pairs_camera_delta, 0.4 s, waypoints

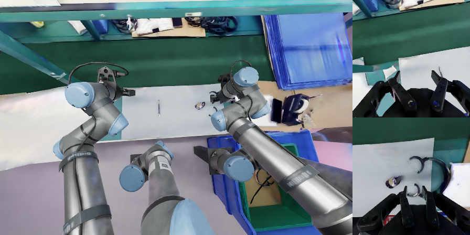R 257 -98 739, -2 17 98, 100 0 2, 46. L -282 -146 642, 1 -27 96, 99 11 2, 88. Camera 799, 3 -17 -98

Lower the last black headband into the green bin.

R: position x=+141 y=-7 z=+3 rotation rx=-0.1 ry=+0.2 rz=+1.1 grip=+1 | L: position x=+0 y=+0 z=+0
